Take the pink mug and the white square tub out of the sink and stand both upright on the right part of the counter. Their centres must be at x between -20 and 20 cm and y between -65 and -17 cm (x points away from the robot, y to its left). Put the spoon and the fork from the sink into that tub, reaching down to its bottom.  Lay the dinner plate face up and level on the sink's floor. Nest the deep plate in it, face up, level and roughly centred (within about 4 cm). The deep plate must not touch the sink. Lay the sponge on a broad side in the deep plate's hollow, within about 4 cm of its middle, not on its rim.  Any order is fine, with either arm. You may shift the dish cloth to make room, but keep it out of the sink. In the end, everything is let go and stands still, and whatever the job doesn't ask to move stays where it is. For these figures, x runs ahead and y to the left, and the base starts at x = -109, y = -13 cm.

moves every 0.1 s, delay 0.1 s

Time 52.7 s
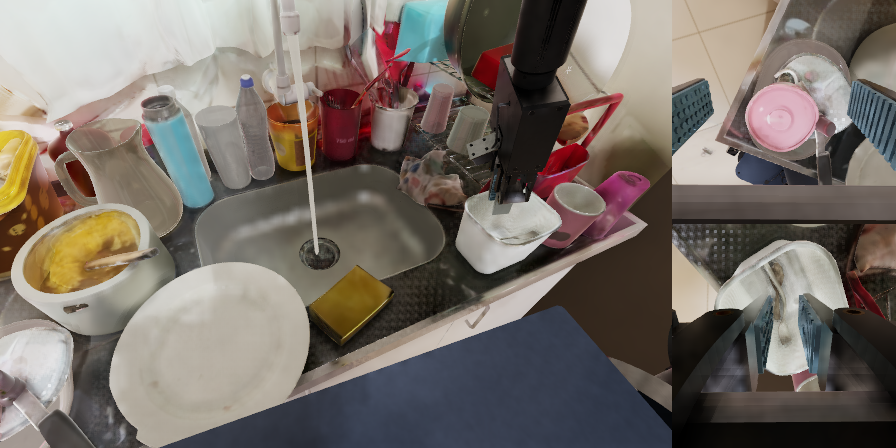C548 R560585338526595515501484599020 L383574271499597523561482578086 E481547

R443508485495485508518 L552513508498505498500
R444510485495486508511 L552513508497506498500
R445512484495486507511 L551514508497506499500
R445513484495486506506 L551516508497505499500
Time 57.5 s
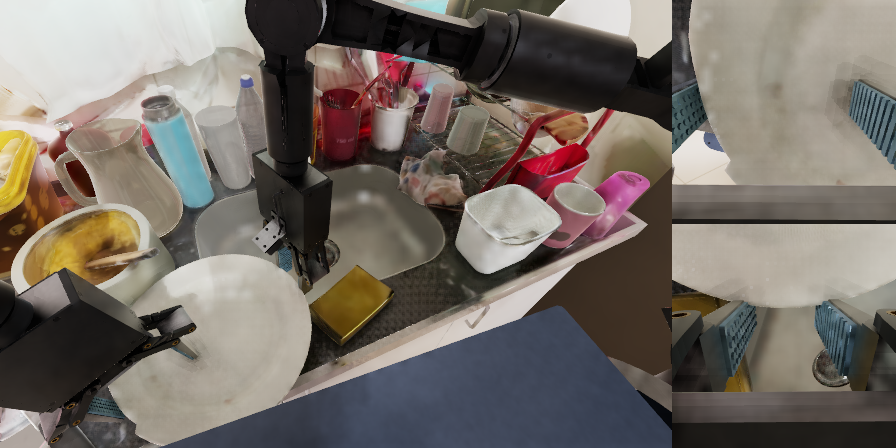C548 R486607318496600496431500572041 L449608281511599510571485569087 E481547

R528486519500503501500 L530487525501503500500
R533490527500504501500 L532491535501504500500
R531495533499505501500 L529496543500505500500
R527499537499507501500 L525500548500506500500
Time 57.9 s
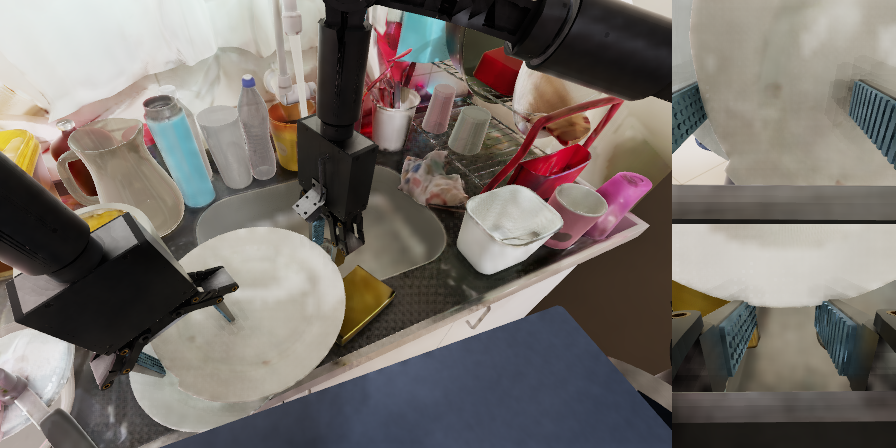C548 R499602328496600497434500575041 L460603293511599510574485566087 E481547

R524501539499507501500 L521502550501507500500
R521502539500507501500 L519503551501507500500
R516503540501507501500 L515503553501506500500
R513503542501506501500 L512504553502506500500
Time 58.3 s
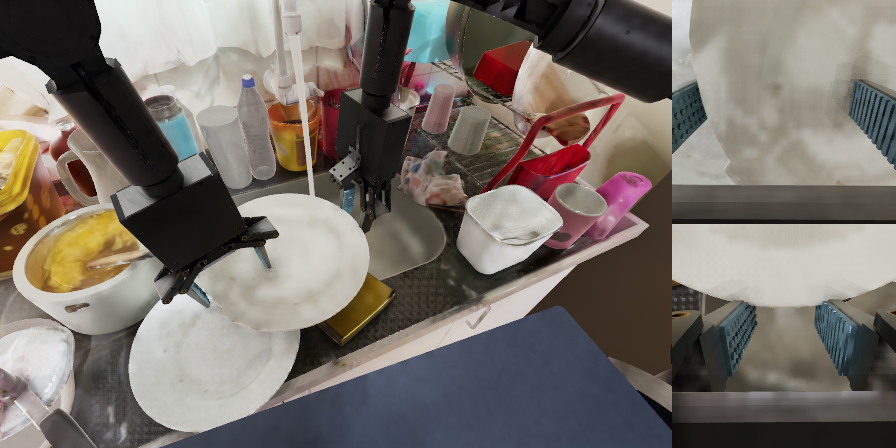C548 R509602344495600497441499581041 L467603312511599510580485559087 E481547

R509503542501506502500 L508505554502506500500
R505504542502506502500 L504504555503505500500
R504513537502505501500 L505514547503504501500
R504522531501504501500 L505523540502504501500
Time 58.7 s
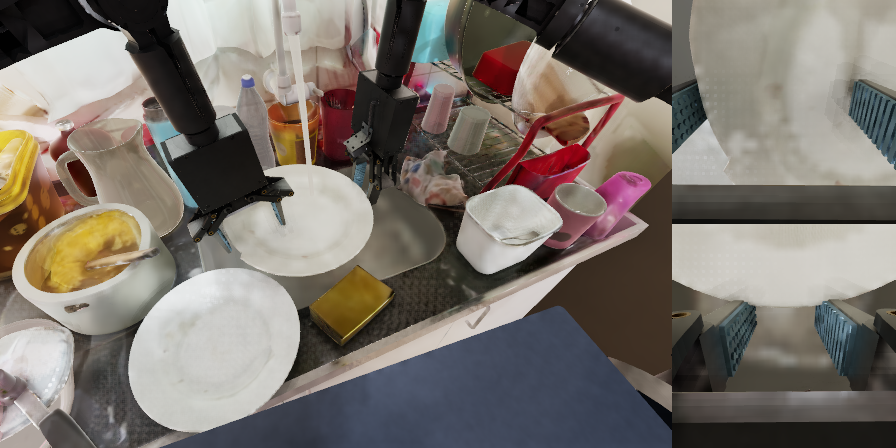C548 R514605365493600501450495587041 L469606338511599513585484550087 E481547

R503532517499502501500 L507533522500503499500
R503540504498501500500 L508540508498501498500
R503542495497500499500 L507542498497500498500
R503542491496499499500 L507542493497499498500
